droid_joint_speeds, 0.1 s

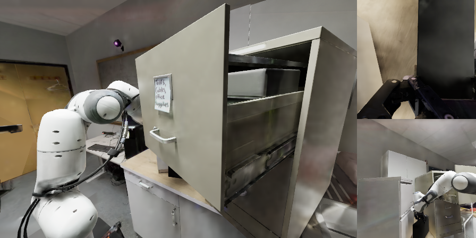R joints 1 12 -6 -113 -20 132 -105, 623 -106 198, 12 -28 -95, -93 -37 0, 56. Camera -87 -498 652, 81 54 -23, 55 -84 -5

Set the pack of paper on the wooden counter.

[0.03, 0.01, -0.02, -0.05, -0.09, 0.07, 0.08, 0.80]
